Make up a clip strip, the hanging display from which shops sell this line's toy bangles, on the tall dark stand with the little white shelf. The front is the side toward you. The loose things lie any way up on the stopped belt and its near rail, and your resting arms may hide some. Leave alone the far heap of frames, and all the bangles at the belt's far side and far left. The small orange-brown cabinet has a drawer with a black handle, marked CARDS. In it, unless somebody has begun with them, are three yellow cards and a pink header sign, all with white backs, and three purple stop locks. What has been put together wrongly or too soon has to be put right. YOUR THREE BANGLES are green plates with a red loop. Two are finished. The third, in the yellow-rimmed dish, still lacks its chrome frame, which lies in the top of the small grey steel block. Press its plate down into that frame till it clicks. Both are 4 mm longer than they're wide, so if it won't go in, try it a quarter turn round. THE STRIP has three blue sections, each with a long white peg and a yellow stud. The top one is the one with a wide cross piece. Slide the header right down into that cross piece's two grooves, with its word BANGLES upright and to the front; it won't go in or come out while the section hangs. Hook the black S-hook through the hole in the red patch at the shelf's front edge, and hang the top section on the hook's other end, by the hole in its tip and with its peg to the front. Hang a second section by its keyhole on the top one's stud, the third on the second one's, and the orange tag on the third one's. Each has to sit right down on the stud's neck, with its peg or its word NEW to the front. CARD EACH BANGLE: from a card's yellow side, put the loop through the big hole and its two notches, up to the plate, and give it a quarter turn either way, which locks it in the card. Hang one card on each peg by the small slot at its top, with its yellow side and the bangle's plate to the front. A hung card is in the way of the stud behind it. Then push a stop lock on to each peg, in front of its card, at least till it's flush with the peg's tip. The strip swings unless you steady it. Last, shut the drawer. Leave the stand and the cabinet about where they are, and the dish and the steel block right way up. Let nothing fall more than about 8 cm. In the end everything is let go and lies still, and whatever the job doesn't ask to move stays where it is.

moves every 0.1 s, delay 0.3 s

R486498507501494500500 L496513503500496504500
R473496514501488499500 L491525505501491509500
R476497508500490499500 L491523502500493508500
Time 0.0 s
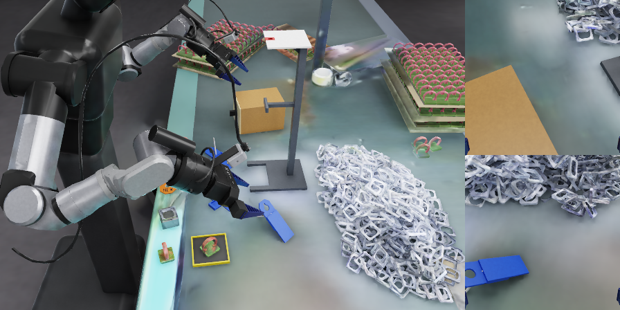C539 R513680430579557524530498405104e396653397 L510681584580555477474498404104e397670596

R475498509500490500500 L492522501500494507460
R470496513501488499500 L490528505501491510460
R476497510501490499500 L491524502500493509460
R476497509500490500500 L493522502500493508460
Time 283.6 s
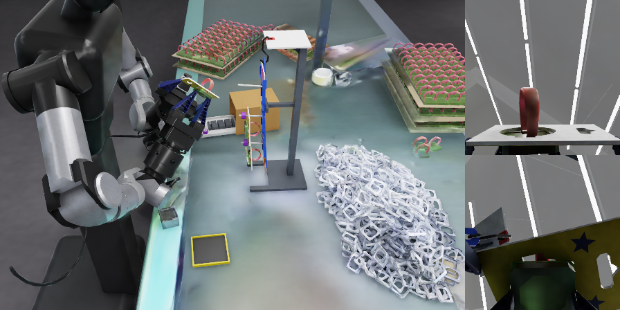C539 R479641490549437560441425469040e423651401 L474641496559429462422437496097e408675584

R500500500516479521490
R500500500516479521490
R500500499515479521490
R500500499515479521490
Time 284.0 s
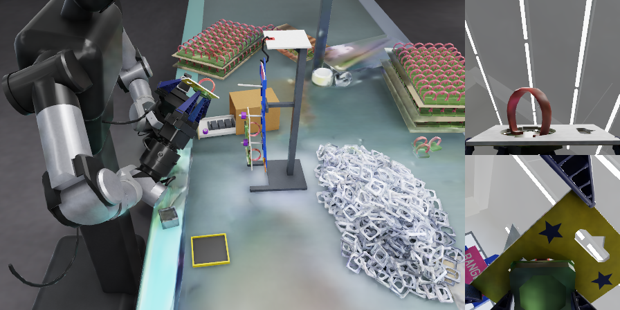C539 R478641490550438560482424437040e425647399 L474641496559429462422437496097e408675584

R500500500516479521490
R500501500516479521490
R499502498508488511514
R497503496501498502505
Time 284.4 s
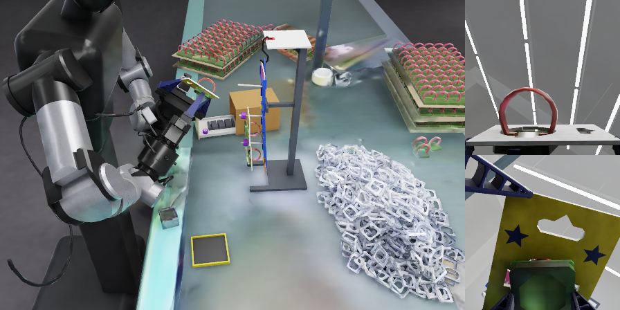C539 R478641490550439562528444422040e427643397 L474641496559429462422437496097e408675584

R498503497500500501540
R499502499499500501540
R500501500499500500528
R500501500500500500508
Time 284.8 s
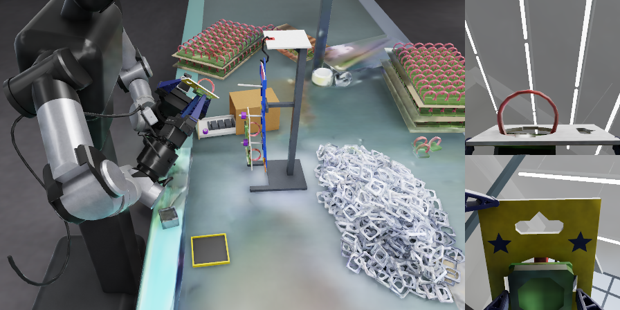C539 R478641489550440562541453422059e428641396 L474641496559429462422437496097e408675584

hold
hold
hold
hold
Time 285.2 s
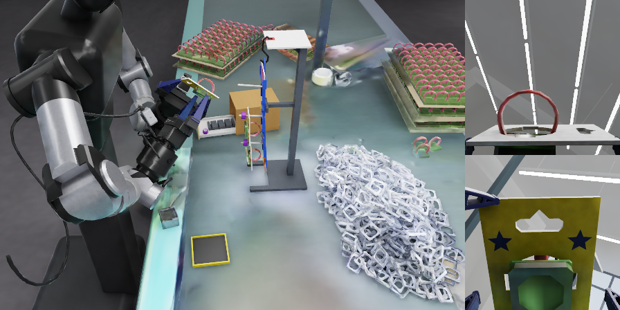C539 R478641489550440562541453422087e428641396 L474641496559429462422437496097e408675584

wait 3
R502497503
R504494506
R505491507501499499500
R505490507
R504494504501500499474
R501497501500500499474
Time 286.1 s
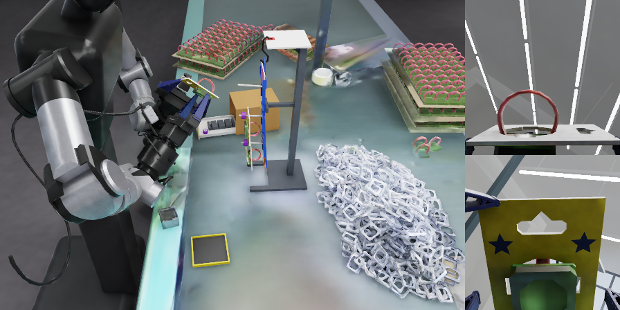C539 R479640491549440563541453422087e429641396 L474641496559429462422437496097e408675584

R501499500500500499485
R501499500500500499488
R501499500500500499488
R501499500500500499488
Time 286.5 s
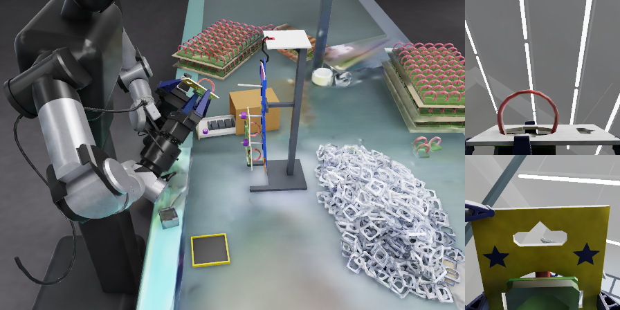C539 R479639492549439562542453422073e430641397 L474641496559429462422438496097e408675584

hold
hold
hold
hold
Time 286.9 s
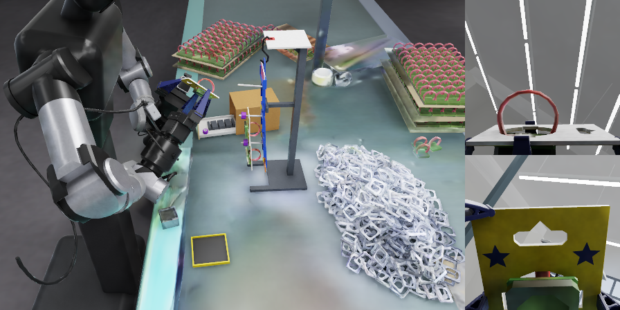C539 R480639492548439562541453422073e430641397 L474641496559429462422438496097e408675584

L500500499500500500508
hold
hold
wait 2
L499500500500500500514
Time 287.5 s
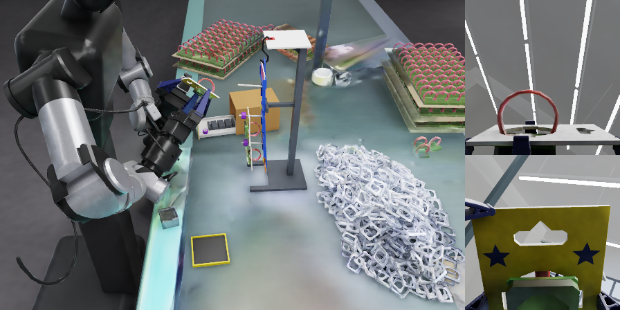C539 R480638492548438562541453422073e430641397 L474640496559429462422437496098e408675584

L499500500500500500506
hold
hold
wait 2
L492511506
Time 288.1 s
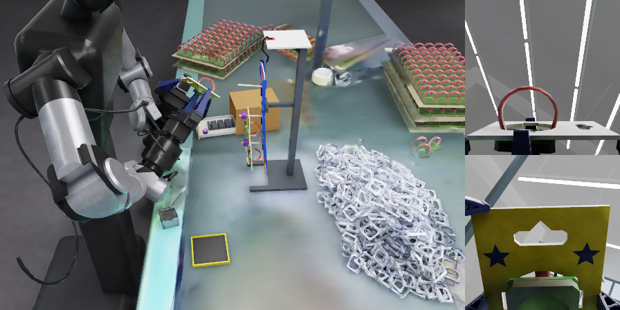C539 R480638492548438562541453422073e430641397 L474641495559429462422437496102e407675585

L483521512
L486525521501500504500
L492521528500499508500
L496514524499498507500
R503512504500502505490 L501510525498498508500
R507524508501503510490 L506509532498498510500
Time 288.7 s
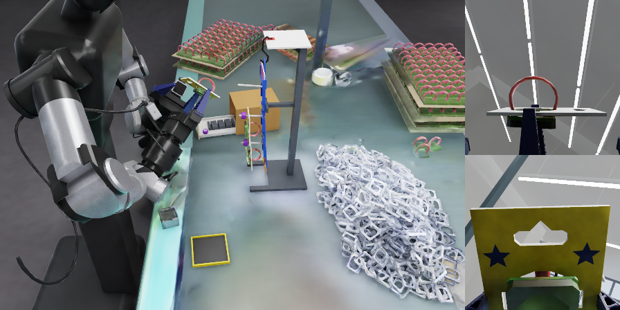C539 R480638492548438562541453422073e430642398 L469649504563432463425434496102e402673589

R508529509501503511490 L507509535498497511500e493485526
R505519506500502507490 L504505522498498507500e498489517
R505516506500502507490 L500504521498499507500
R508518508501503510490 L500508531498498511500
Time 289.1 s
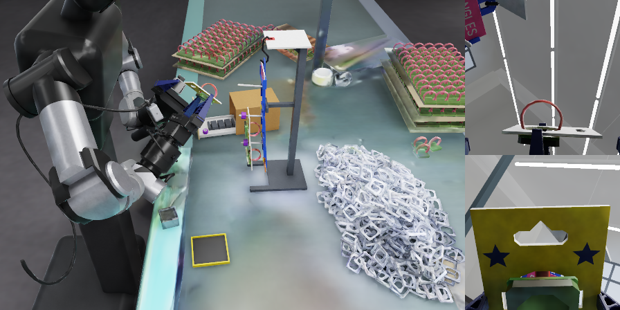C539 R482646495557443560543459420073e429646400 L470653516573440467436424495102e396669597

R509519510501503511490 L499509535498497513500
R510517511502504512490 L498509534497496514500
R511516512502504514490 L498510534497495515500
R507510509502503510490 L498507524498496511500
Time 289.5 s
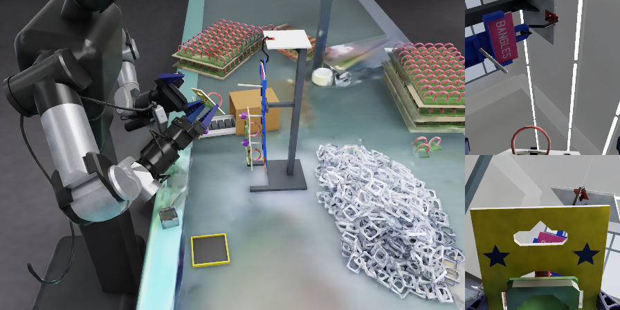C539 R485654498566452558546465418073e428650403 L470656527582451471447415495102e392663606

R507506509502503509490 L500507524498496511500
R510509511501504513490 L502510531497495514500
R508504509501503510490 L501507525498496510500
R508501510502503510490 L502508525498495511500e498482513
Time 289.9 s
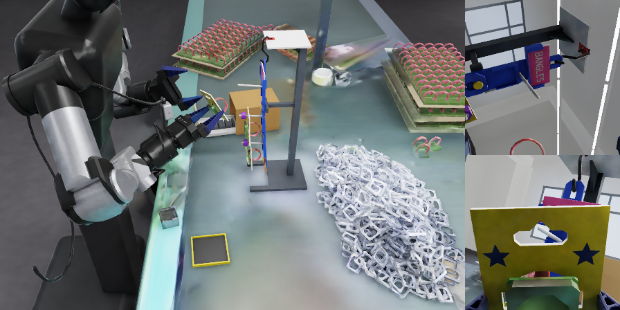C539 R489661502577464553547475415073e427655406 L470660539592466478465407496102e385655613

R512503513502504514490 L503512531497493515500e497477515
R507499509503502509490 L501506519498496510500
R508494508502503509490 L501506519498495510460
R514495511501505515490 L503512527497492514460
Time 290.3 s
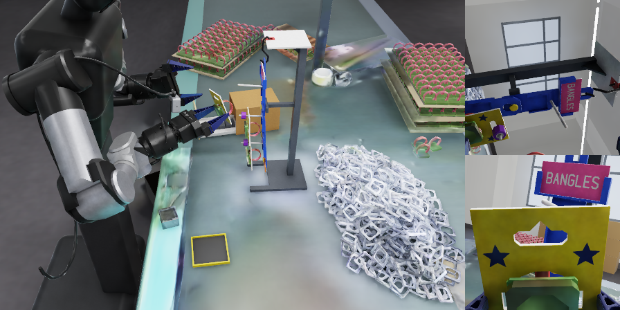C539 R493664507585480548546485412073e427658410 L471665551598485487484401498102e383647618

R513482515504504515490 L503517528497490515460
R511477514504504513490 L503520526497491515460
R507481509502503508490 L502513517498494509467
R503489503 L503515516498494507483
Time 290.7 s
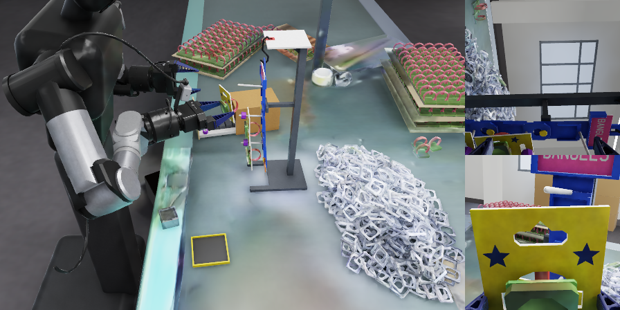C539 R497663512590496543543496410073e430661416 L471671561600503498503400501058e381641621

R501497499 L505526520497492511500
L505522518498493509500
L507520516497492509500
L509525519497490511500
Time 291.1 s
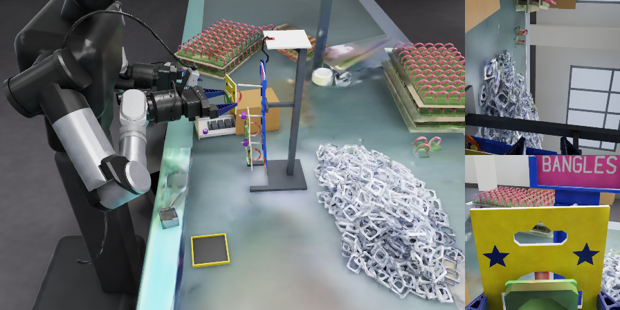C539 R499658514591502541541500409073e434662421 L472681569598520508520402506026e381640622

L508516514498493507500
L511515514497492508500
L514521518496488513500
L518514517496487512500
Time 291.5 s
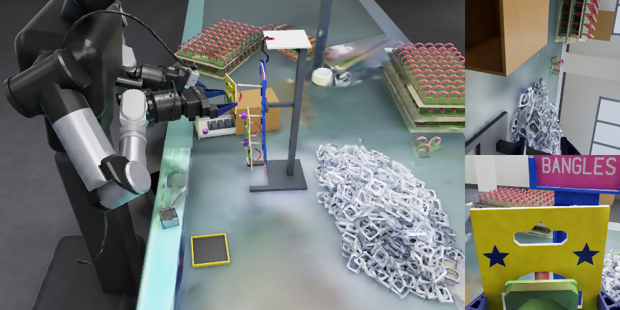C539 R499658514591502541541500409073e434662421 L475689576593533518531406513026e384642621

L519509515495487511500e519519491
L517503513495486511500e521519489
L514498513495486510500
L509493511495486510500
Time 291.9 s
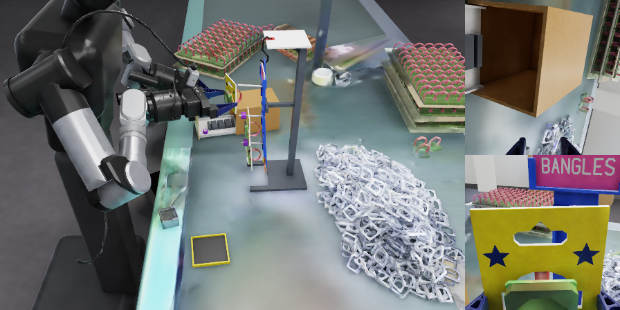C539 R499658514591502541541500409073e434662421 L480699583579553531547416526026e391647619

L503491511495485510500
L497489509494485509500
L492490509494485509500
L487492508494485509500e560438524
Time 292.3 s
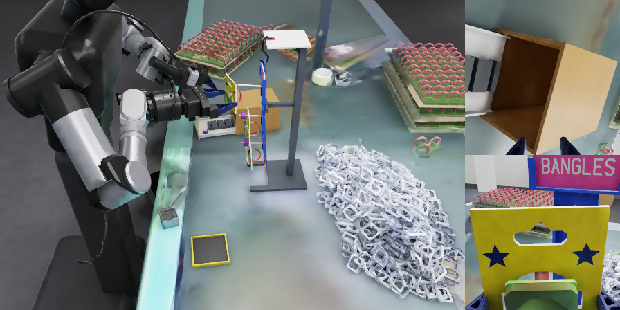C539 R499658514591502541541500409073e434662421 L482698588560568542553427543026e402652616

L484492509495485509500
L487497516497484511500e545438514
L500502512497485509500e524475500
L504509506494484509500
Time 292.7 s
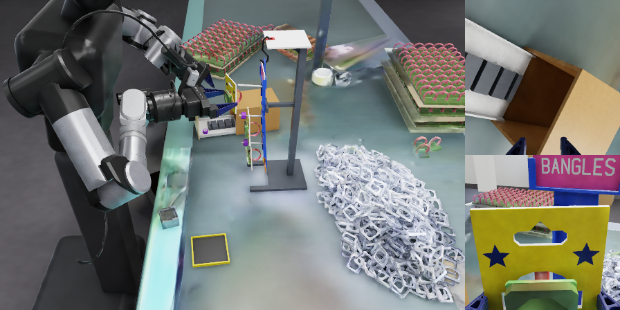C539 R499658514591502541541500409073e434662421 L475697590538581544552442563026e416644617

L505511504493484508500
L505511502493483507500
L504511501493483508500e515493494
L504510499492484508500e516489495
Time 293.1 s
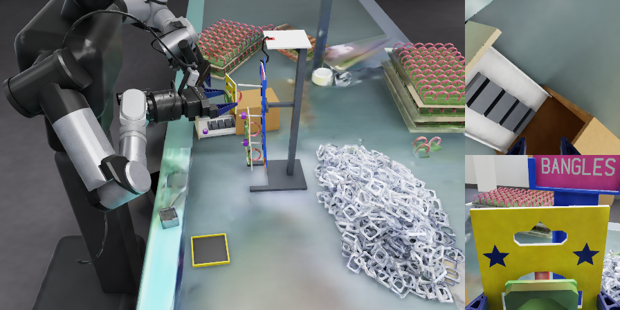C539 R499658514591502541541500409073e434662421 L475700594516589544544454577026e427633619

L505509499493484507500
L503511494493483507500
L504511491492483507500
L504511490491483507500e513494493
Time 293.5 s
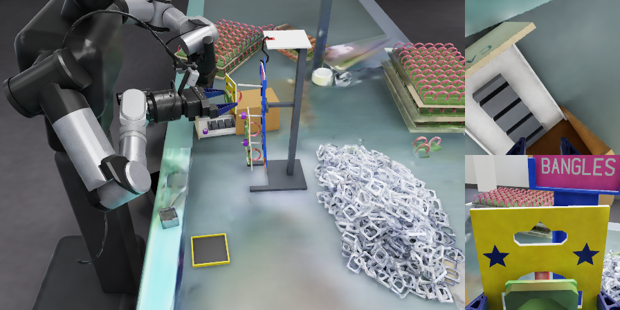C539 R499658514591502541541500409073e434662421 L475705593496594534528468590026e432632616

L504511488491483506500e513491494
L504510489492484506500
L503512484491484507500
L502515483490483506500
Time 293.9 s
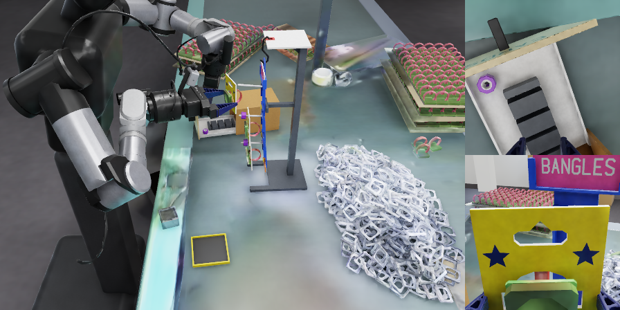C539 R499658514591502541541500409073e434662421 L477710588480596518508483598026e436634612

L501518483490483506500e506504493
L497520490494489504500e504502496
L496518498499496502500
L494515497499498501500
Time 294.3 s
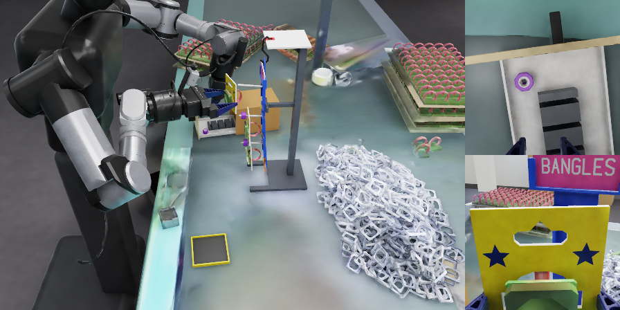C539 R499658514591502541541500409073e434662421 L477716580469595497485498599026e439636609

L496513498
L497510499500499501500
L497508498
L498507499500499500500
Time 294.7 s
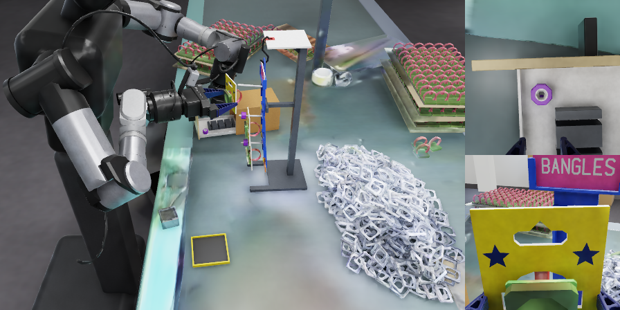C539 R499658514591502541541500409073e434662421 L476722579468594494481499598026e439638608

L498506499
L497506499499499501500e501497500
L498506499e502497500
L499504503
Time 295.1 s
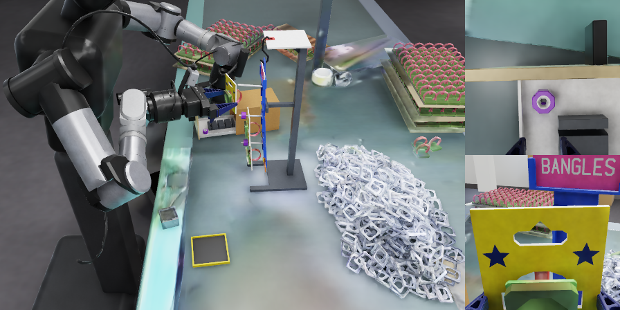C539 R499658514591502541541500409073e434662421 L475725578467594494480499598026e439639608

L500502501
hold
hold
hold
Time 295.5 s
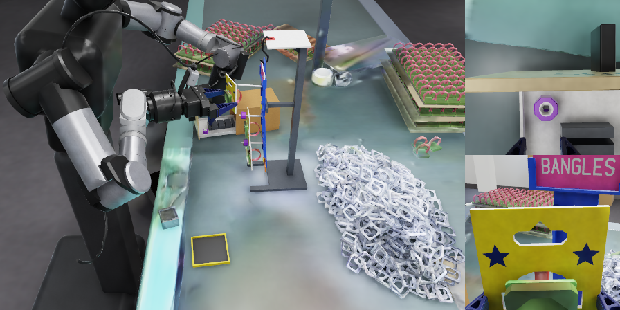C539 R499658514591502541541500409073e434662421 L474727578467594493480500598026e439639608

hold
R505501501
R511501501500499500490
R514501500501500500490
R514501499500502500490
R514502501500504500490
R513501502500505500490
